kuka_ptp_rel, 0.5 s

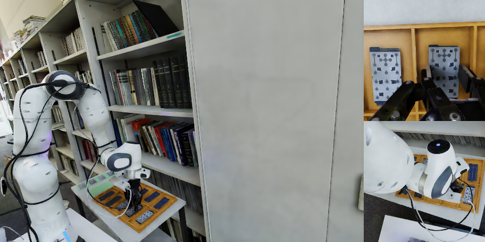R joints -10 14 -6 -158 3 160 -9, 308 -106 -2, -21 3 -98, 16 99 -1, 42. Camera -245 -837 643, 81 53 -25, 52 -84 -12

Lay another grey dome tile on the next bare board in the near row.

PTP_REL {A1 0.24, A2 0.07, A3 -0.20, A4 0.08, A5 0.21, A6 -0.02, A7 -0.16}
GRIP(30.1)
